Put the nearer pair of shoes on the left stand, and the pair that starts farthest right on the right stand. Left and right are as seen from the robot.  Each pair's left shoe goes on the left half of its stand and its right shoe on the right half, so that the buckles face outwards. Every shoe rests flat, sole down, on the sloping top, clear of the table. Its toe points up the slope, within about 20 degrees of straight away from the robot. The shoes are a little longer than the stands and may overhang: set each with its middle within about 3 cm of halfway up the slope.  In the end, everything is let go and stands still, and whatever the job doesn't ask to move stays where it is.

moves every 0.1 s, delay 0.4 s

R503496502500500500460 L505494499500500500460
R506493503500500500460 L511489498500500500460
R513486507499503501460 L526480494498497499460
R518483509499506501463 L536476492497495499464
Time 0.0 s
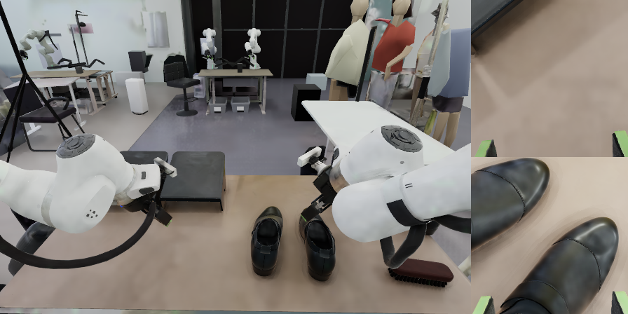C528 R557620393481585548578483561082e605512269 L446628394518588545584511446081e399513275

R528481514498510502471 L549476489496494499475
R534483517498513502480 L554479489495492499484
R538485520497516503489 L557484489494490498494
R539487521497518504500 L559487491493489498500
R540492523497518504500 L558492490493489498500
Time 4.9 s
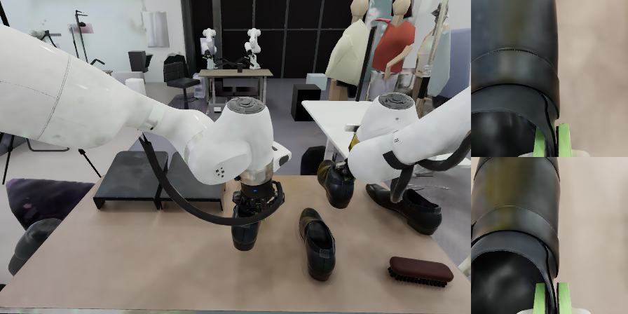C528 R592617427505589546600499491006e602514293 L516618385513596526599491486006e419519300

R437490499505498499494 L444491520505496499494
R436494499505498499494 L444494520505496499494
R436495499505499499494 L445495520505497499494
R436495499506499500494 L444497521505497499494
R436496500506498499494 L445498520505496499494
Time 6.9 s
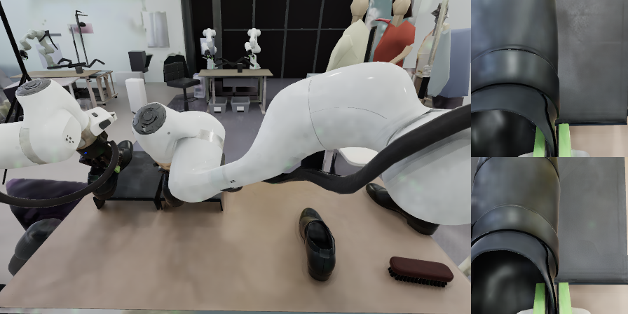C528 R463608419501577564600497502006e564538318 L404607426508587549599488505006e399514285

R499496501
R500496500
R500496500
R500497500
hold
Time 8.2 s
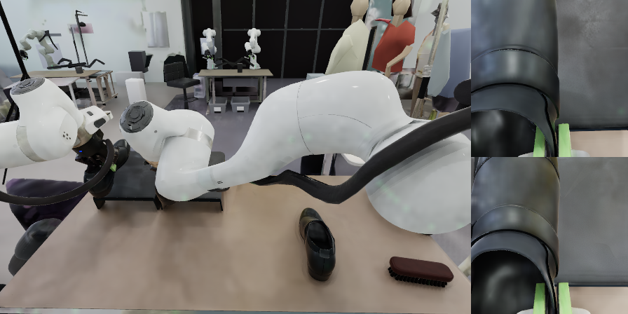C528 R459607419502576565600497501006e561541318 L402607428508587549599488505006e398514286

R498516539 L500518523
R498517524 L500516512
R498515514 L500513507
R498511504 L500508503
R498509503 L500507502
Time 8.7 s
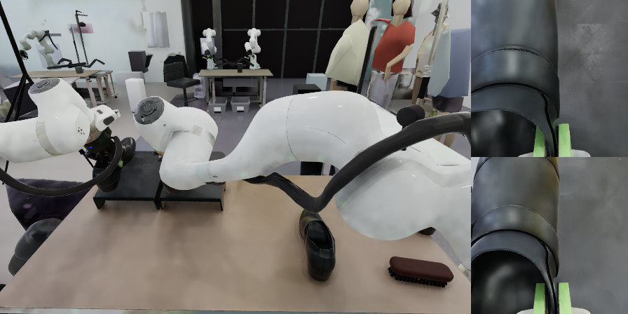C528 R460609437502576565600497501006e557552325 L402610440509587548599488504006e400517298

R499505502 L500504501
R499502502
hold
hold
R500500500500500501518 L500499500500501500518
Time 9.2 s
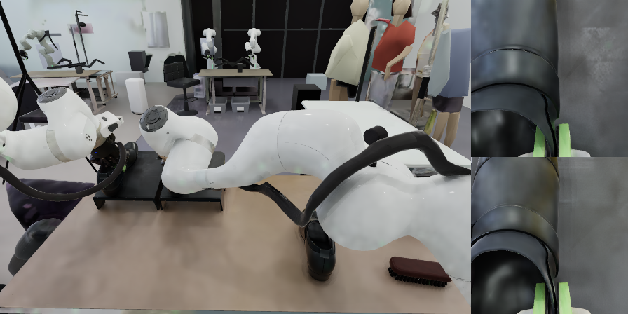C528 R459615442502576565600496501006e554560328 L402616443509587548599488504006e400518304

R500500500500500501518 L499498499500501500518
R500492495500499500517 L499492496500500500517
R501487490500500500509 L499488492500500500508
R502471480 L498476486
R505463474499500500500 L498467481
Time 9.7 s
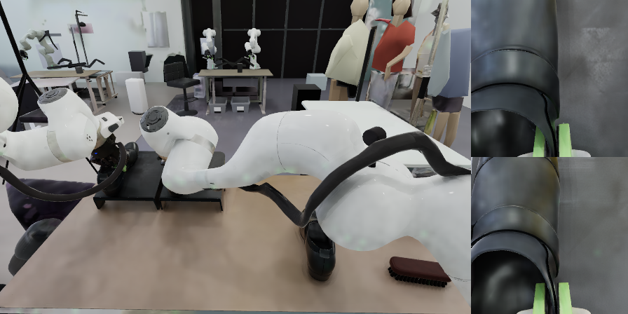C528 R459615442501576565600497501010e554559328 L402616443509587549599488503011e400518303

R522464471497498499509 L508465475498500502509
R539470473496498499509 L520469471497500502509
R557481478496497500507 L536479469497500502506
R562486478496496501500 L543483469497501502500
R565495479495496501500 L548490469497501502500
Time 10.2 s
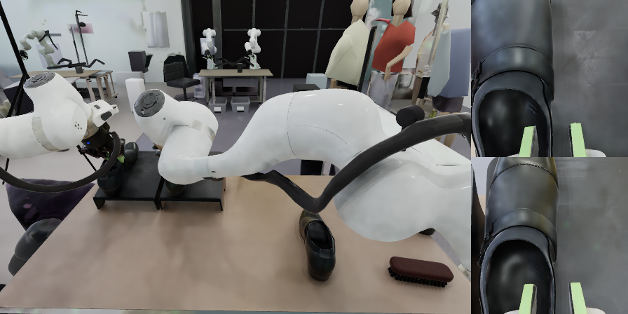C528 R460602434501576566600497502025e559548323 L402603438509586550599488503025e399516294

R565497482494496501500 L550494471497500502500
R564501485494495500500 L550500473497500503500
R564503486494495500500 L551501475497500503500
R565505487494495501500 L551503476496500503500
R565506489494494501500 L551505477496501503500
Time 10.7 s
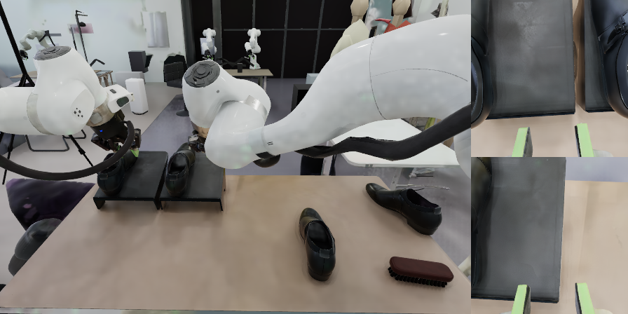C528 R490592425498580560600497507033e580525309 L424592423508589546600490501033e400513279

R565508491494494501500 L552508478496501504500
R563510491494495500500 L553510480497501503500
R563511492493495500500 L553511482497500503500
R563512493494494501500 L552511483497501503500
R564513494494494501500 L552513483496501504500
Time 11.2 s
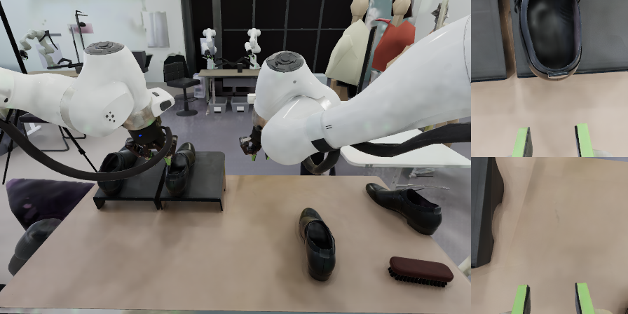C528 R524593420493586551599498516033e593515292 L452592410505591540600495499033e404513276

R564513494494495501500 L553514483496500503500
R562513495493495500500 L553515484496500503500
R562513496493495500500 L552514484497501504500
R563513496494495500500 L552514484497501504500
R563513495495495501500 L553514484497500503500
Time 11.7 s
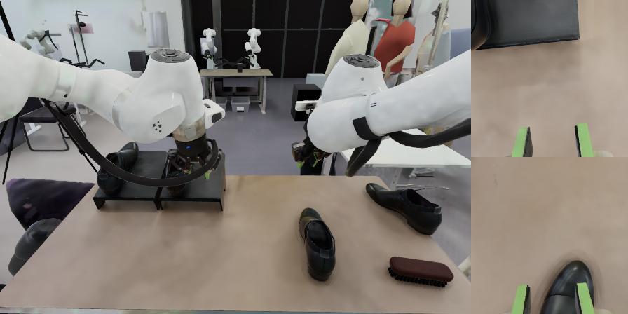C528 R558598418489591541597501525033e600513282 L480598399502594535600499497033e409514283

R563513495495495501500 L553514484497500503500
R562513495495496500500 L553513485498501503500
R562512496495496500500 L554512483498501503500
R562510496495496500500 L553511483498500502500
R563509496496497501500 L552510484498500502500
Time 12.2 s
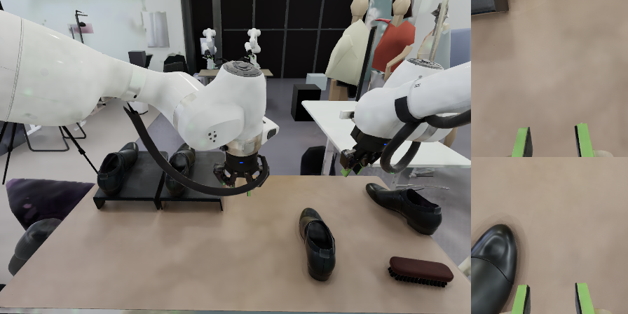C528 R592605416486594530594503533033e605513282 L508604390499596529600503494033e418518297

R563509496496497501500 L552510485
R553509496497498501500 L543508487500499502500
R545508497 L536507490
R529505499 L523505495
R520505499 L516504498
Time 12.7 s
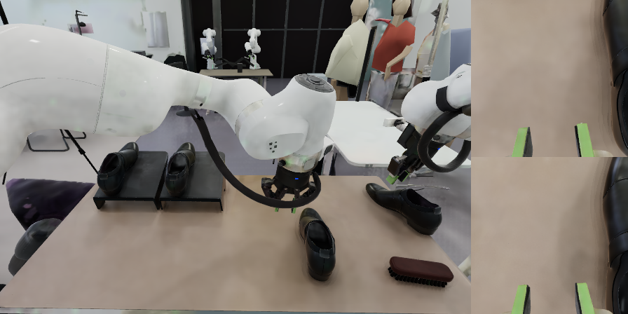C528 R626610413485596522592506538033e609513288 L537610380497597525600505492033e432528310

R508502500 L506503500
L501502501
R498501499 L498502502
R498501499 L498502502
R498501499 L499502501
